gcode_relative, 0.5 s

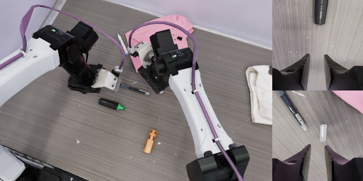R 423 10 64, 16 29 -94, 89 -46 1, 27. L 325 224 89, -4 -29 -96, -99 -9 7, 26. Camera 148 -16 740, 32 12 -94, 34 -94 -1

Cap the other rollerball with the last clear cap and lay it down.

T1 G91 G1 X1.0 Y0.4 Z-0.8 A0.3 B0.1 C0.0 S28.0
T2 G91 G1 X-9.7 Y-39.6 Z-4.5 A-0.3 B-0.5 C-1.8 S25.8
